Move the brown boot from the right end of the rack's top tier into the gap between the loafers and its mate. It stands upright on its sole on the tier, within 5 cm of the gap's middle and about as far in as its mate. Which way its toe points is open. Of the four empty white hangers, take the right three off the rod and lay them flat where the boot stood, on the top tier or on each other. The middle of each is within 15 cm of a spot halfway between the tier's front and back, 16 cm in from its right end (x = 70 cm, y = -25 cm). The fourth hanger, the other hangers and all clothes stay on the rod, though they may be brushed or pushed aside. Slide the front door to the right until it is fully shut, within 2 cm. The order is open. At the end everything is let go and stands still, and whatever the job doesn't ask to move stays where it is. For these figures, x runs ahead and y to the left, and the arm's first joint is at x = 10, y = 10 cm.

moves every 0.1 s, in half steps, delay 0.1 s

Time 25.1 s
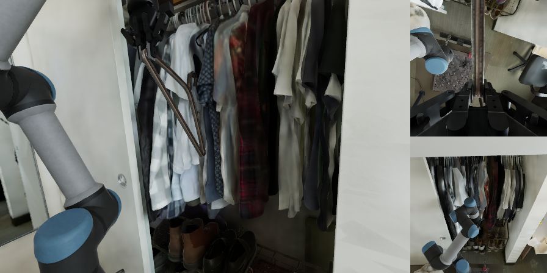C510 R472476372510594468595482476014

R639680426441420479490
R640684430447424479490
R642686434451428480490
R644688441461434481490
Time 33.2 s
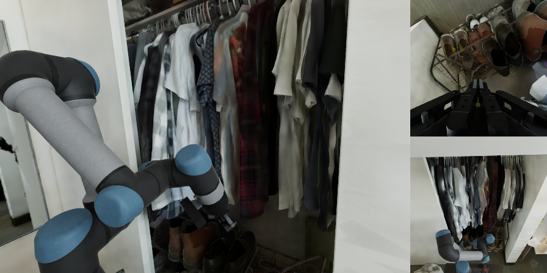C510 R509594389528589537444484581001

R444482508488472495499
R471490504494484498499
R486496501496492499499
R493498499
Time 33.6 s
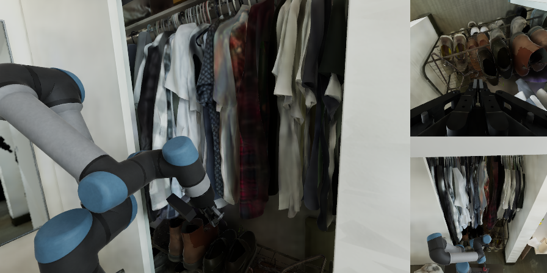C510 R502592390525590536434489574001

hold
hold
hold
hold
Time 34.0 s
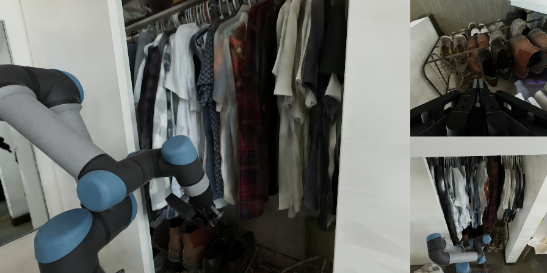C510 R502592390525590536433489574001

hold
R479494509499498502499
R457488516493494502499
R410478532485486506499
R370468542477480509499
R334458554470474511499
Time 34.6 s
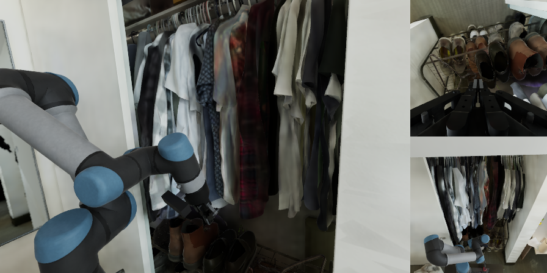C510 R493589393521592532430492571001

R311452560466470513499
R297448564466470513499
R294444564467472511499
R295440565472476508499
